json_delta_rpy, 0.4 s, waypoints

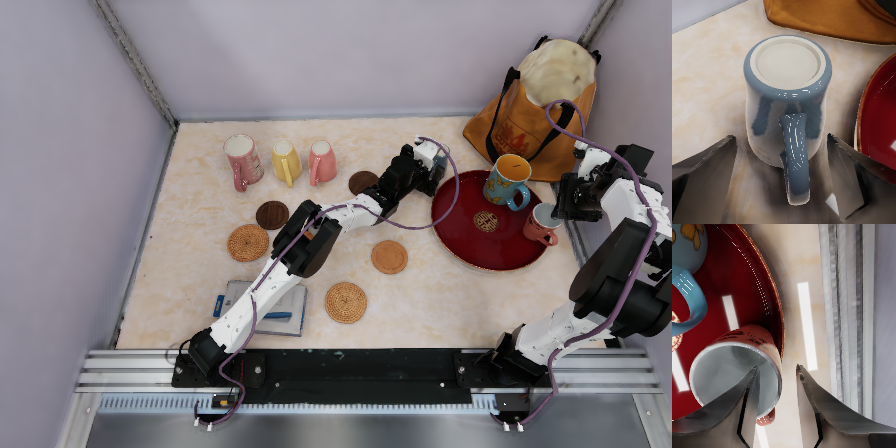R 338 -488 94, 52 -8 -85, -16 -99 0, 30. L 525 -211 34, 71 -68 -15, -69 -72 1, 73. Camera -107 17 855, 49 4 -87, 1 -100 -4

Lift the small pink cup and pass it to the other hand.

{"right": {"position": {"x": -2.6, "y": 4.3, "z": -11.4}, "rotation": {"roll": 1.5, "pitch": 1.4, "yaw": 0.4}, "grip": 0.35}, "left": {"position": {"x": -6.5, "y": 6.5, "z": 55.3}, "rotation": {"roll": -1.7, "pitch": -3.1, "yaw": -0.4}, "grip": 0.85}}
